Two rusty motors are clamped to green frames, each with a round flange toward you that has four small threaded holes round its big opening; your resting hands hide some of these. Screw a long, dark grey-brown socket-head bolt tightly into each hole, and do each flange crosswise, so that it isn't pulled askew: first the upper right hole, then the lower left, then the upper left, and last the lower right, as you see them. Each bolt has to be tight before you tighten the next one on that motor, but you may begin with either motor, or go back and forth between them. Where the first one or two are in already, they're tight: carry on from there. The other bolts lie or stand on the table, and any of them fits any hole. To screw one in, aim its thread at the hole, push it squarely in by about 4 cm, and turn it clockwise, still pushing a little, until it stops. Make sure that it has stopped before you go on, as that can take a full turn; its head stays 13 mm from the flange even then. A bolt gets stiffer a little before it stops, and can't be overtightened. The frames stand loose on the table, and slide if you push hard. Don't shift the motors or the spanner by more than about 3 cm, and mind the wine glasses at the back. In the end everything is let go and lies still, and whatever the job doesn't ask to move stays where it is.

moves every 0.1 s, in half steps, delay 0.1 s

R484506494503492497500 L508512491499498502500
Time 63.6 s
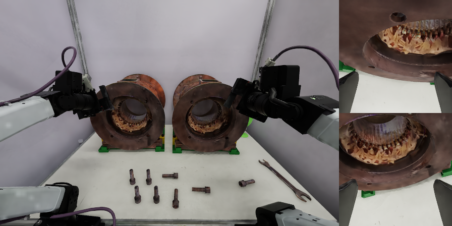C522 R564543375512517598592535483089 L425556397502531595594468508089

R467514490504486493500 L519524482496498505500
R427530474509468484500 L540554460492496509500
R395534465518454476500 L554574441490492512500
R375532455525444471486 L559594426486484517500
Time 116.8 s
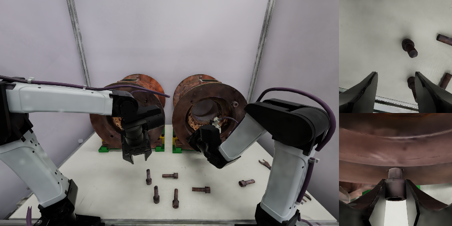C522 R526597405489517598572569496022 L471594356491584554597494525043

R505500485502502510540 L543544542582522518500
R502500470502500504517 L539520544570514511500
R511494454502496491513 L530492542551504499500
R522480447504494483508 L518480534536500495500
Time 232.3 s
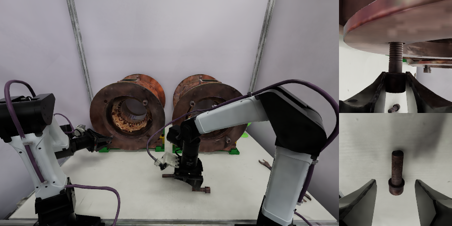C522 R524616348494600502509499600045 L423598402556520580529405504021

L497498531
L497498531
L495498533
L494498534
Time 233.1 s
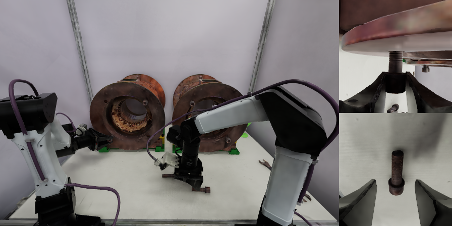C522 R524616348494600502509499600045 L424598404558520579528404504021

L493498526499494502490
L492498525500494503490
L492498522500494503490
L500500500500500500490
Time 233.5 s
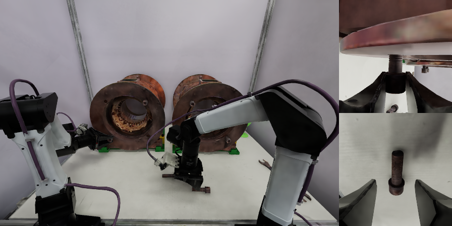C522 R524616348494600502509499600045 L424598405558520579528404504021

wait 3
L499500502500498500535
L499500502500498500535
L499500502500498500532
hold
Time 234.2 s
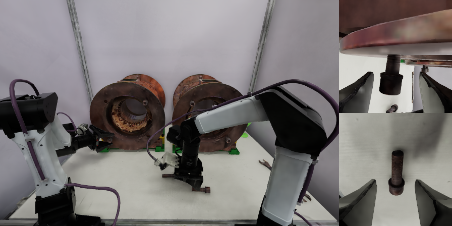C522 R524616348494600502509499600045 L424598405558520579528404504054

hold
hold
hold
L498502499502496501500
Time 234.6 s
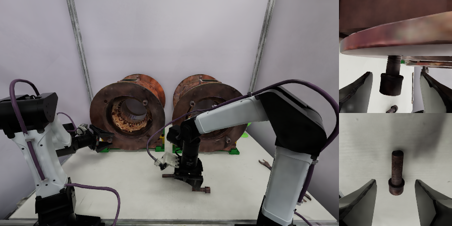C522 R524616348494600502509499600045 L424598405558520579528404504055

L498504499502492501500
L497504497503488500500
L498502496503484500500
L498498499507482501500
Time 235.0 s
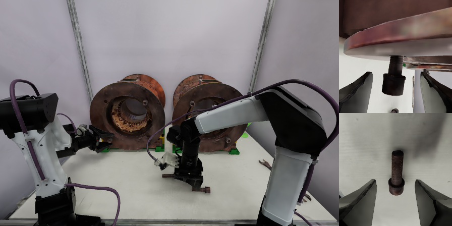C522 R524616348494600502509499600045 L423599405554520582528404505055

L497492500509482502500
L496488502511482502500
L495484503511480502500
L495484503513480503500
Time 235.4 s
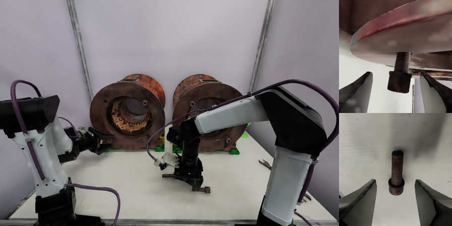C522 R524616348494600502509499600045 L423600405547519586527404506055

L495484503513480503500
L493482502513480503500
L490482502513480503500
L492482501513480503500
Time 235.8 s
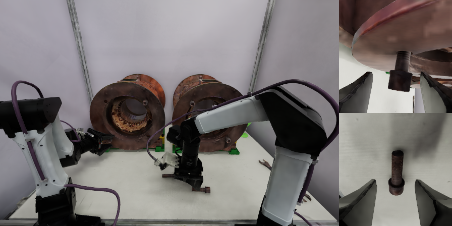C522 R524616348494600502509499600045 L423600405540517590527404506055

L490482502513480503500
L493482502513480503500
L493482502513478503500
L493484502513480503500
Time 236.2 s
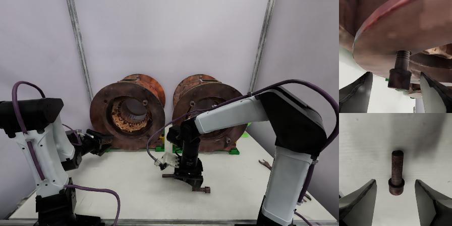C522 R524616348494600502509499600045 L423600405531514594527404505055

L492486501511480502500
L492488501510484504500
L493494499506488502500
L496496502505494504500
